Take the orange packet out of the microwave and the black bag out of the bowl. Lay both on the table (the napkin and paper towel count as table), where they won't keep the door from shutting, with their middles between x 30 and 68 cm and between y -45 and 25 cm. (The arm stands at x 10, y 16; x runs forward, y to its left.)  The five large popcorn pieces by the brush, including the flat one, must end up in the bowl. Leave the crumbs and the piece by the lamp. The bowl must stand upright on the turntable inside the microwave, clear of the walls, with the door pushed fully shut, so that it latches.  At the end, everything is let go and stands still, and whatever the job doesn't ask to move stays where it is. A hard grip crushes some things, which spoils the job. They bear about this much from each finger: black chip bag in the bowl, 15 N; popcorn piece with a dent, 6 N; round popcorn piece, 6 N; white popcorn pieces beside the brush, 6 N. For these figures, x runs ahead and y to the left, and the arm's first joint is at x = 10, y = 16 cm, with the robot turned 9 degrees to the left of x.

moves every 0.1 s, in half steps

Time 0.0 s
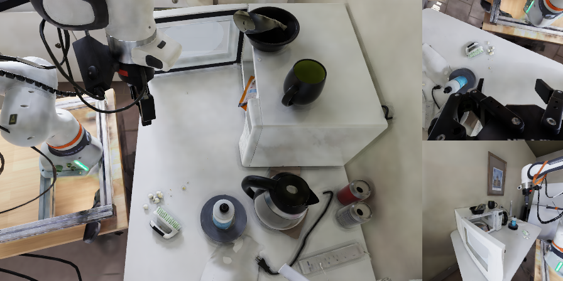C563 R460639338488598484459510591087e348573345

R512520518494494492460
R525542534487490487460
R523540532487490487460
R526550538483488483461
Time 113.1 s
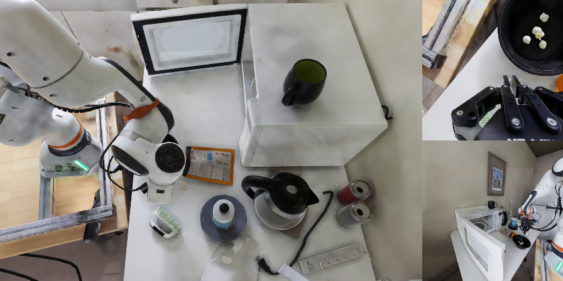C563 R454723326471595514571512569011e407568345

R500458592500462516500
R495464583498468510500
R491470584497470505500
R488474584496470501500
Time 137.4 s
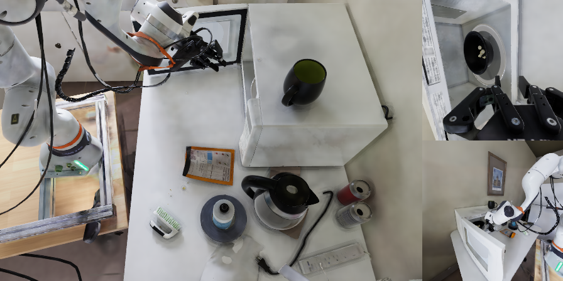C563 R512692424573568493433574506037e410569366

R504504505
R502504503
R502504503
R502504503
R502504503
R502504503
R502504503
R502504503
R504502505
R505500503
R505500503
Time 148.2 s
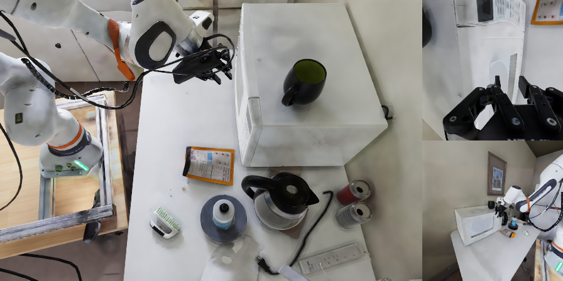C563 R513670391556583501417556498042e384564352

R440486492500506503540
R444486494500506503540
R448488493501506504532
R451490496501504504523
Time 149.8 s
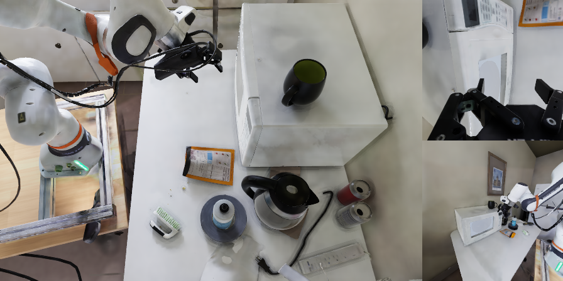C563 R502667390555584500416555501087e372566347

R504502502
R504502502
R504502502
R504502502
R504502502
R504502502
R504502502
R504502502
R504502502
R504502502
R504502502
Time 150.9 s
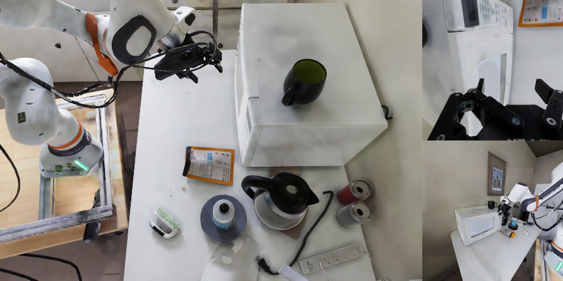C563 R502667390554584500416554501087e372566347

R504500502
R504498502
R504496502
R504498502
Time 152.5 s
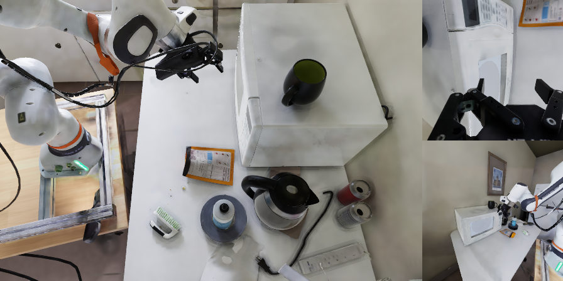C563 R502667390554584500416554501087e372566347

done
